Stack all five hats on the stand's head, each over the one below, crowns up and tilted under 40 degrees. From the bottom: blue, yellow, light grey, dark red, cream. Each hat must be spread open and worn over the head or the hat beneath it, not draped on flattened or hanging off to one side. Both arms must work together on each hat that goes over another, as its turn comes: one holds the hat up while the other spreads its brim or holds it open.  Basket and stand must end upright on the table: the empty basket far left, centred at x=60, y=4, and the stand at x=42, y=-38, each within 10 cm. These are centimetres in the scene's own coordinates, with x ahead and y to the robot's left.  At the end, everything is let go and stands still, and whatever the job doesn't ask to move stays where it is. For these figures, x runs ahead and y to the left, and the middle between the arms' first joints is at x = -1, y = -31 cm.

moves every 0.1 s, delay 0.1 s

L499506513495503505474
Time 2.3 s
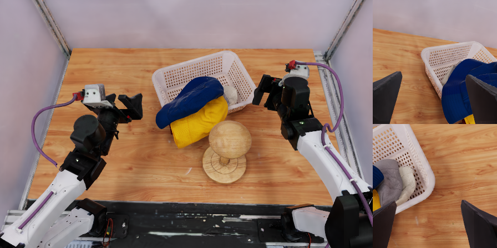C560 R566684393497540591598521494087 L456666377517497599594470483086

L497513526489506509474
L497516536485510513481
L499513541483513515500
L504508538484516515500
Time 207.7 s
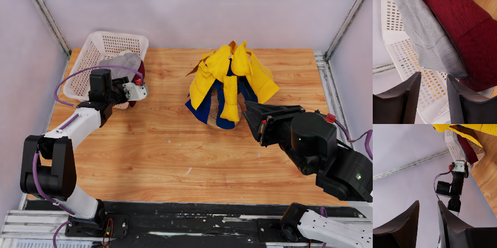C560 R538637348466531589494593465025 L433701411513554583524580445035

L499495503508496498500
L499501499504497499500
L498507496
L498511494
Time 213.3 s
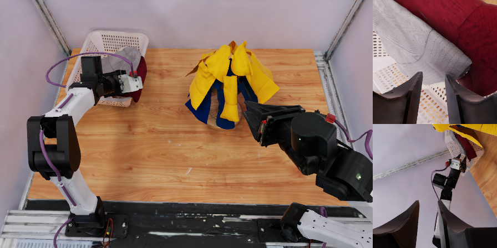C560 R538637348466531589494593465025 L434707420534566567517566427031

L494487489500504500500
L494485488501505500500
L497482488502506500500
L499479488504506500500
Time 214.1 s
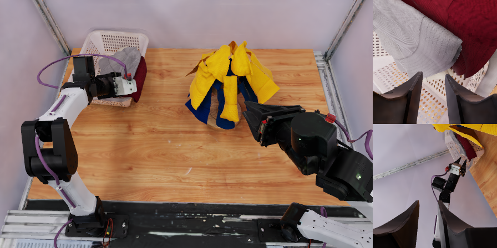C560 R538637348466531589494593465025 L431705416538567564513564425031

L502489495503502500500
L501489496503502500500
L501488496503501500500
L501490497503501499500
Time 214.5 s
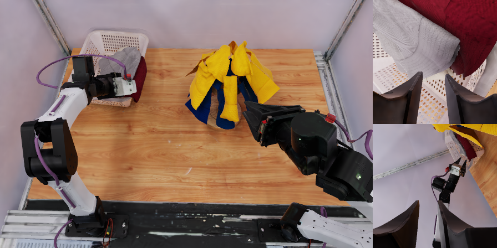C560 R538637348466531589494593465025 L431704415539567563511565425031

L501493497
L500500498
L500505498
L500506500
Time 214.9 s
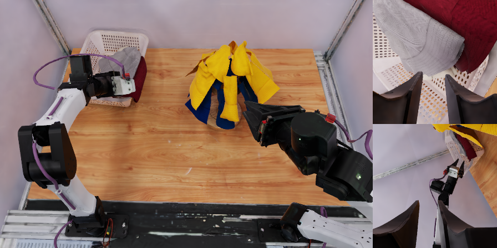C560 R538637348466531589494593465025 L431701415540565565511567426031

L500504501
L500501502
L500501502
L500501502
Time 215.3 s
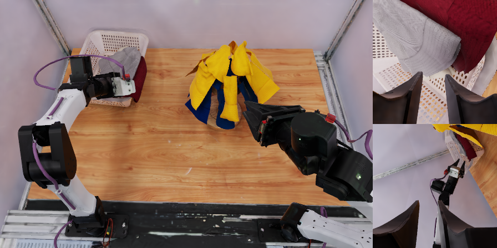C560 R538637348466531589494593465025 L431702414540565564511566426031

L500501501
L500502501
L500502501
L500502500
L500508499496507501500
L500513498492513501500
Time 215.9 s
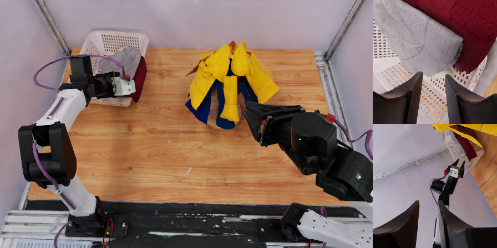C560 R538637348466531589494593465025 L431702415540565565511567426031

L500513497492513501500
L501509498492514500500
L505505496493514500500
L507503498494514500500
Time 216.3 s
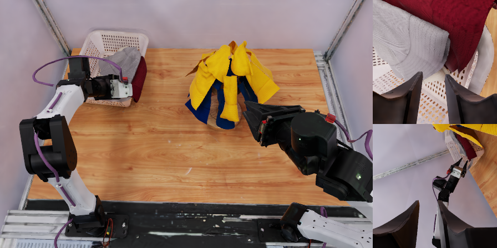C560 R538637348466531589494593465025 L431707415546570555501561421031

L505503498495511499500
L505505496495508499500
L506504498496506499500
L506503501497506499500
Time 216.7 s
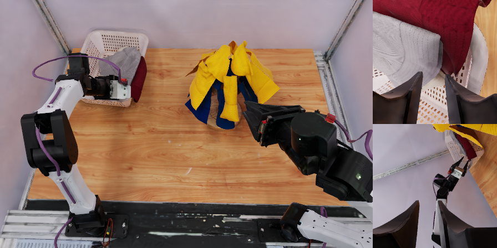C560 R538637348466531589494593465025 L431710414550572548495558419031

L506500502498504499500
L505498501498503499500
L504496500
L504496500
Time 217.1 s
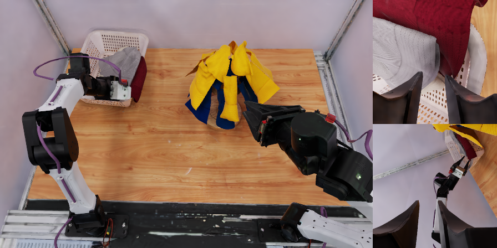C560 R538637348466531589494593465025 L432711415551572546493557418031

L504496500
L504496500
L504496500
L504498499
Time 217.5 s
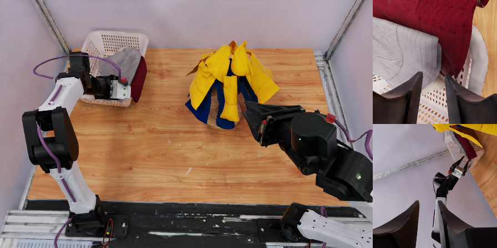C560 R538637348466531589494593465025 L432710415551573546493557418031

L503500499
hold
hold
hold
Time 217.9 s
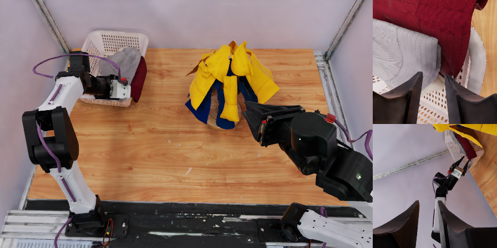C560 R538637348466531589494593465025 L432710414552573544493556417031

L500498501
L500498501
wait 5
L503501504
L505503507
L507505508
L508508509
L508509507
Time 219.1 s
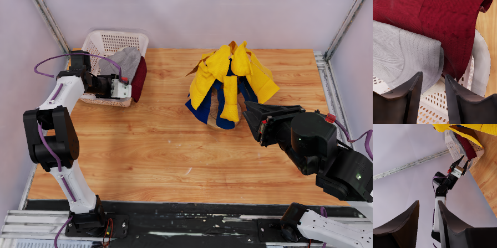C560 R538637348466531589494593465025 L434710416553572544491556418031

L506509507
L507509507
L507511507
L506510506
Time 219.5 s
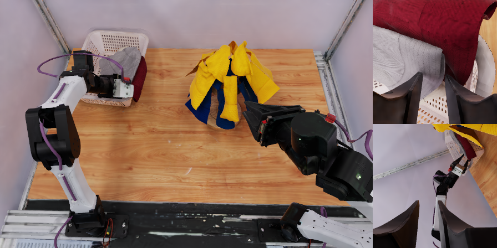C560 R538637348466531589494593465025 L435711417553572545492557418031

L504510504
L503509503
L502509502
L502509502
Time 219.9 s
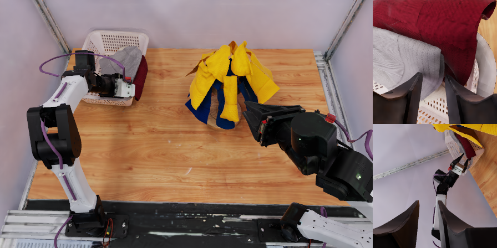C560 R538637348466531589494593465025 L436711418553572545492557418031

L502509502
L501509502
L499508500
L498507498
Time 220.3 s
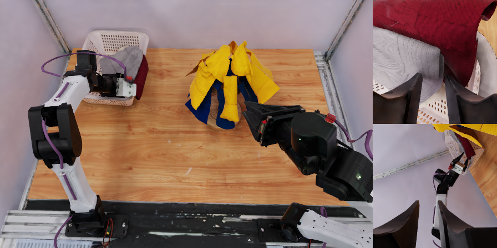C560 R538637348466531589494593465025 L437712419553571546492558419031

L499506496
L499506496
L499505496
L499505496
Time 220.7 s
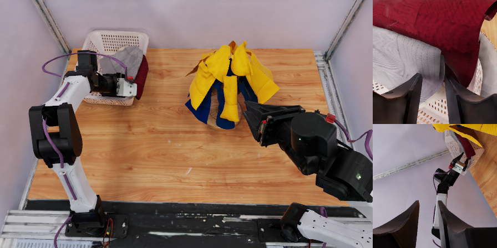C560 R538637348466531589494593465025 L437712420553572546492558419031

L499505496
L499505496
L499505496
L499505496
L499505496
L499504496
L499505496
L500502497500500499476
L501499498501499499476
L502495498505498497483
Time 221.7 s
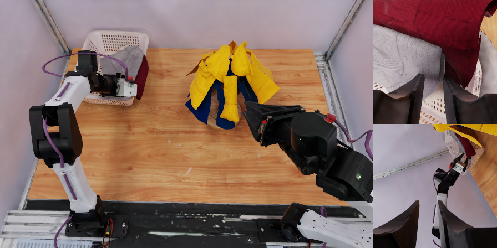C560 R538637348466531589494593465025 L436713420552572546493558419024

L502491497509497496486
L502485496513496494487
L502478497517495493487
L503471498520494491488
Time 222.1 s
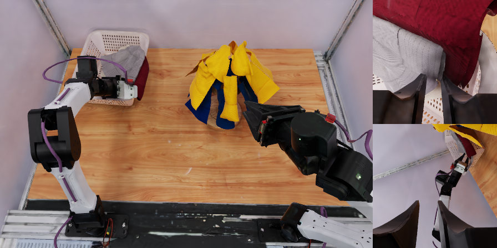C560 R538637348466531589494593465025 L436713419551566556499565424018

L503465500522492489490
L502460503523491488492
L502455505524492488493
L502454507522493489495
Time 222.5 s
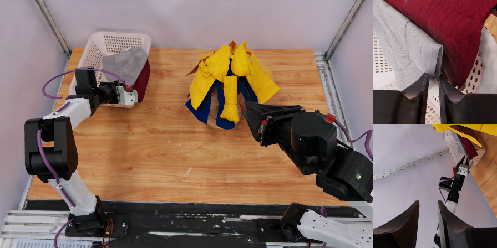C560 R538637348466531589494593465025 L436710417550552569510576436012

L502451508521494491500
L502454508517496493500
L502456508515498496504
L503457508514500497500
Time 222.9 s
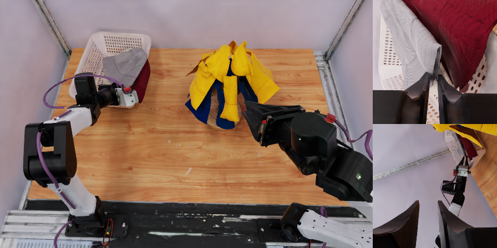C560 R538637348466531589494593465025 L436708416548545575519579441011

L502458508514501499500
L502458508514501499500
L502458508514501499500
L502459508514501500500
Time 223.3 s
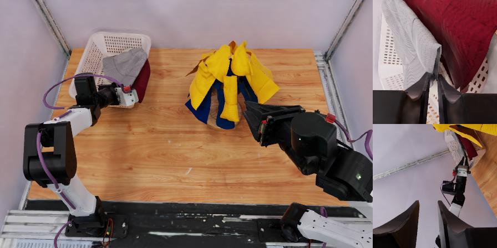C560 R538637348466531589494593465025 L436707416548543576520579443010

L502466508512502500500
L502478506508502500500
L503491504504502500500
L503497502
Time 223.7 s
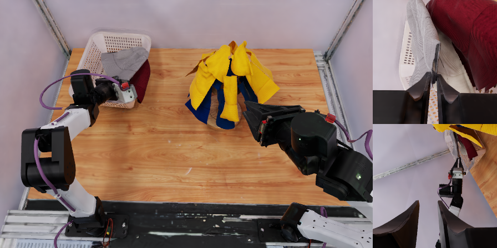C560 R538637348466531589494593465025 L436698418548535580520585451008

L502499502
L502500501
L502501501
L502501501
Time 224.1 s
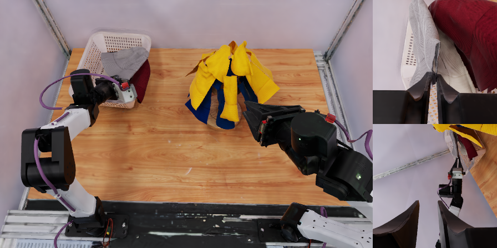C560 R538637348466531589494593465025 L436698418549534580520585451008

hold
hold
hold
hold
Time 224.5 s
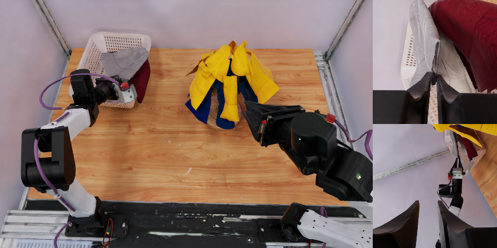C560 R538637348466531589494593465025 L436697418549534580520585452008

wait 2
L499502501
L499503501
L499502500
L499502500
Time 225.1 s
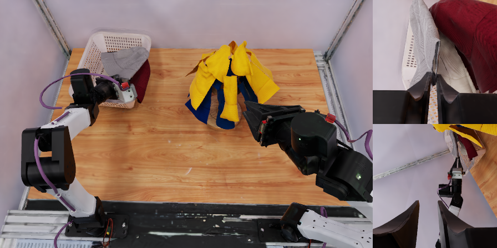C560 R538637348466531589494593465025 L437697419550534580519585452008

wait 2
L500488498500498498500
L500475497500497496500
L500462494501495493500
L501450492502493491500
L501441488502491487500
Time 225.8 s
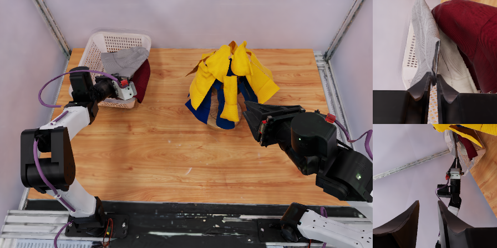C560 R538637348466531589494593465025 L437692418550533580523584451008

L500439486501488484500
L496440483499485480500
L494440481497482477500
L493440480497481474500
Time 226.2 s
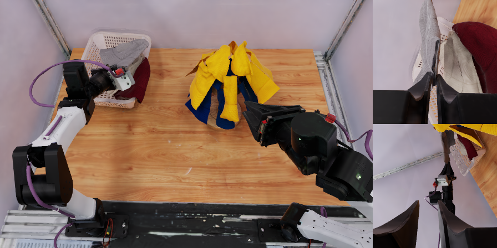C560 R538637348466531589494593465025 L439676414548525584539580454007

L493440479496480473500
L493448479496480472500
L493455478495480471500
L493467478495481470500
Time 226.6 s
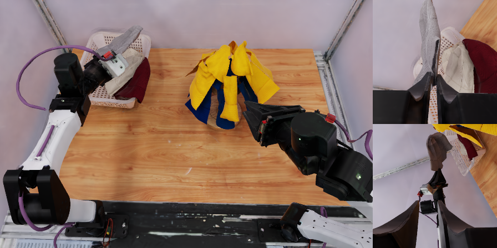C560 R538637348466531589494593465025 L440662409543517589559569458007

L493474479494481470500
L493477479495482469500
L494479479495482469500
L494479479496483469500
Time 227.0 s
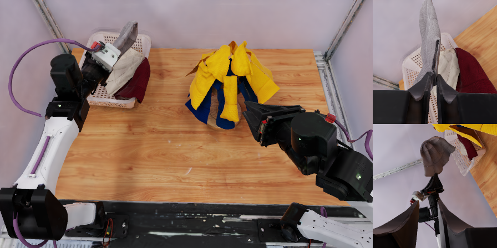C560 R538637348466531589494593465025 L442655403536513592579549462007

L493480479496483469500
L493482479496483469500
L493484479496482469500
L494484479496482468500
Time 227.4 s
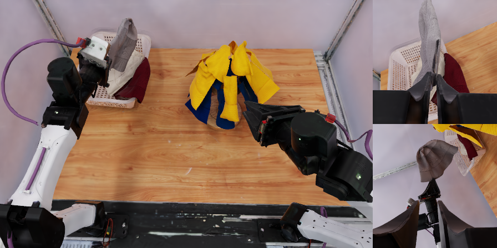C560 R538637348466531589494593465025 L444650397529509595592525470007

L493484479496482468500
L491484480496482468500
L491483480496482468500
L491482480497482468500
